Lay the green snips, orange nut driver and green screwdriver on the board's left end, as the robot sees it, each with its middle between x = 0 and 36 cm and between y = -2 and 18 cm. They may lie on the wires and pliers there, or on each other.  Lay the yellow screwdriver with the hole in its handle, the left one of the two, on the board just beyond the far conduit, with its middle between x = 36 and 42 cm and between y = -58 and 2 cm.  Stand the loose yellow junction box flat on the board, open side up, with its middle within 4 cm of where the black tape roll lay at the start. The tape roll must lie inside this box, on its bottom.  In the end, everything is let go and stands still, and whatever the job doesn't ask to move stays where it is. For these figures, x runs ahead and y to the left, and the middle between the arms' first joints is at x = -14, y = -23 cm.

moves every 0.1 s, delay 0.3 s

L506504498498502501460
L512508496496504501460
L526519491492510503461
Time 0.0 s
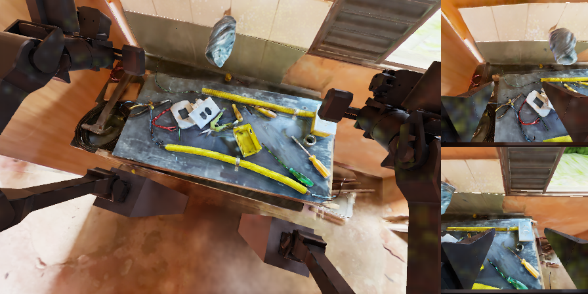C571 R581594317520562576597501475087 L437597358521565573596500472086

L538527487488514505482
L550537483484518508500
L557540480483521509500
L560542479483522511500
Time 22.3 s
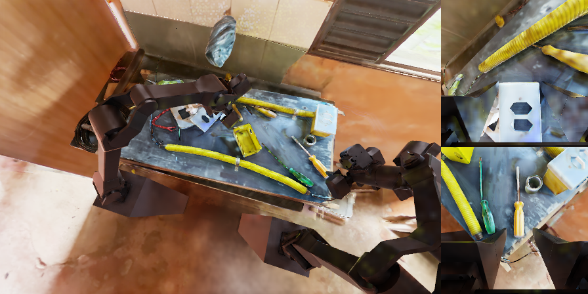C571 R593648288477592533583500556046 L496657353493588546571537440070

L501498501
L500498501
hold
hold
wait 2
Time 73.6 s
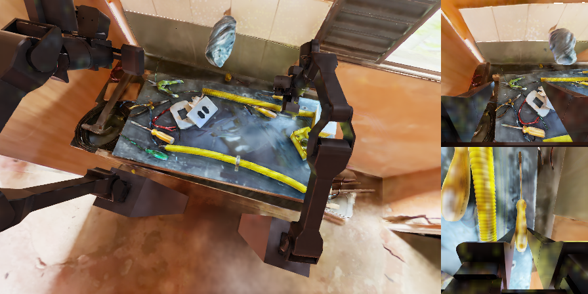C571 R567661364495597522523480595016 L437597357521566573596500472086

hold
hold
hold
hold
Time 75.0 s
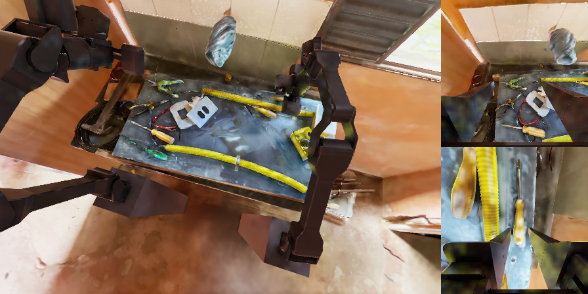C571 R567656363495597522523479595031 L437597357521566573596500472086

R491465469496500500540
R494478480498500500519
R498491491499501501505
R499497497
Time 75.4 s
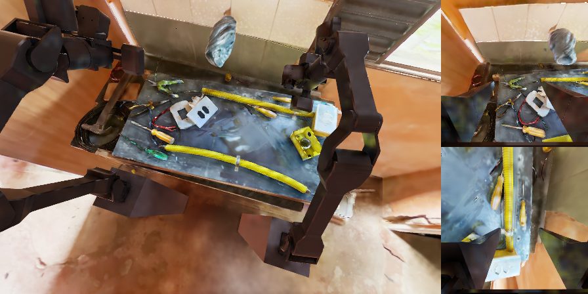C571 R566635352495597523523479595074 L437597357521566573596500472086

hold
hold
hold
hold
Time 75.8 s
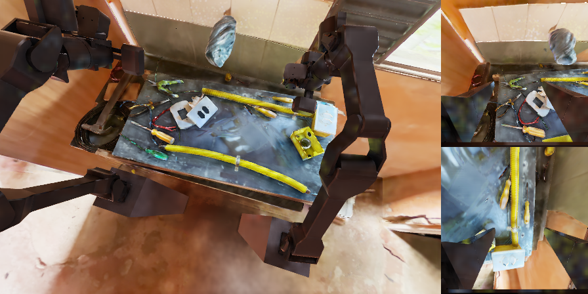C571 R565631348495598521523480595086 L437597357521566573596500472086

hold
hold
hold
hold
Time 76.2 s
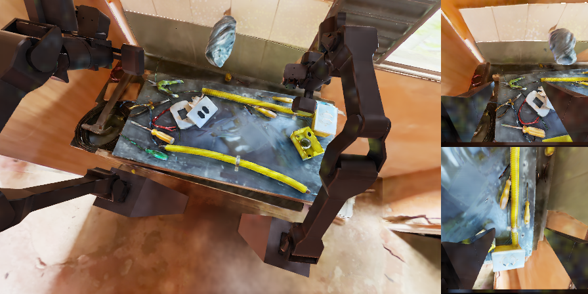C571 R565631348495598521524480595086 L437597357521566573596500472086

hold
hold
hold
hold
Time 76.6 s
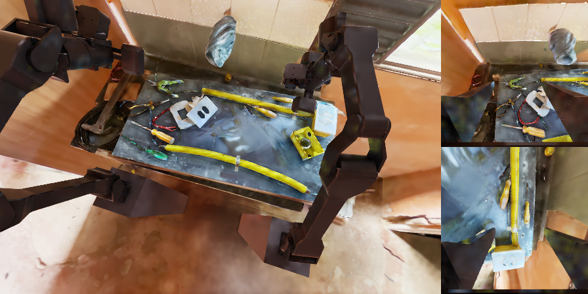C571 R565631348495597522524480595086 L437597357521566573596500472086

hold
hold
hold
hold
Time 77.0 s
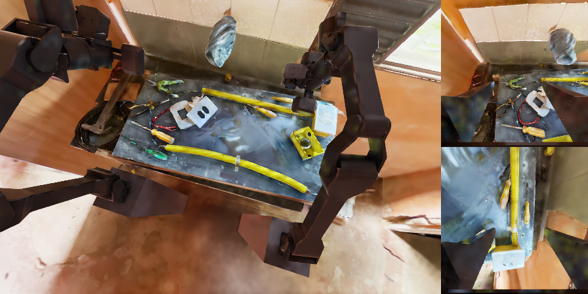C571 R565631348495597522524480595086 L437597357521566573596500472086

done
